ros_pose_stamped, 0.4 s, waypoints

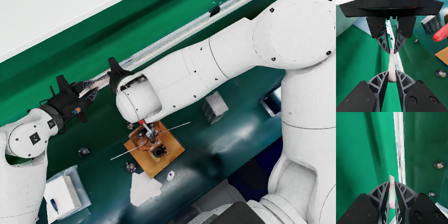R 525 -36 332, 73 5 -68, -68 11 -72, 12. L 539 22 328, 39 -78 -48, -68 11 -73, 20. Camera 148 12 975, 28 -19 -94, -57 -82 0
right_pose: {position: {x: 0.5253, y: -0.0363, z: 0.3318}, orientation: {x: -0.620, y: 0.676, z: -0.249, w: 0.311}}
right_gripper: {position: 0.0118}
left_pose: {position: {x: 0.5386, y: 0.0218, z: 0.3278}, orientation: {x: 0.434, y: -0.743, z: 0.508, w: 0.033}}
left_gripper: {position: 0.0200}

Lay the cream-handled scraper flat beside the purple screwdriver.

right_pose: {position: {x: 0.5255, y: -0.0363, z: 0.3320}, orientation: {x: -0.620, y: 0.675, z: -0.249, w: 0.311}}
right_gripper: {position: 0.0510}
left_pose: {position: {x: 0.5386, y: 0.0217, z: 0.3278}, orientation: {x: 0.433, y: -0.743, z: 0.508, w: 0.033}}
left_gripper: {position: 0.0000}
